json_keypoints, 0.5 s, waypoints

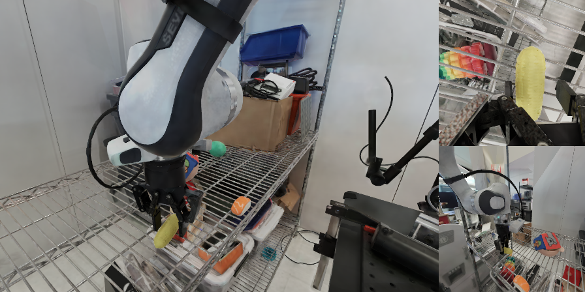R 629 92 21, -2 0 -100, -95 -32 2, 54. Camera 354 333 345, 52 -77 -37, -82 -57 4
{"arm": {"points": [632.1, 93.0, 140.9, 664.1, 104.5, 20.1, 594.3, 80.5, 21.9]}}

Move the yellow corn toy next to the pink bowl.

{"arm": {"points": [635.2, 94.9, 137.8, 651.3, 100.0, 17.8, 619.7, 88.9, 17.8]}}
